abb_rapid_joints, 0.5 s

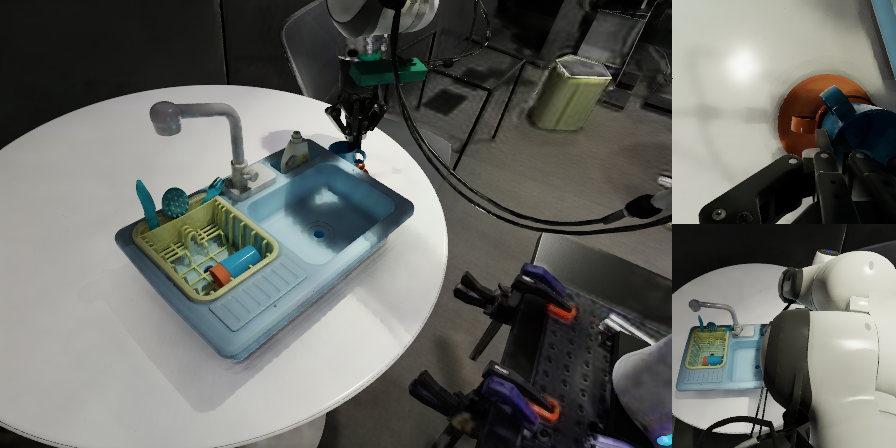R joints -27 40 6 -94 2 122 11, 592 -215 79, -16 16 -97, 56 83 5, 4. Camera 319 436 547, 29 -65 -70, -86 -49 10
MoveAbsJ [-26.8,39.5,6.1,-93.9,1.8,121.6,11.4], vmax, fine, tool0;
g_MoveTo 3.7;

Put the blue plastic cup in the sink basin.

MoveAbsJ [-27.5,27.0,7.6,-100.7,3.3,119.0,20.2], vmax, fine, tool0;
g_MoveTo 0.5;
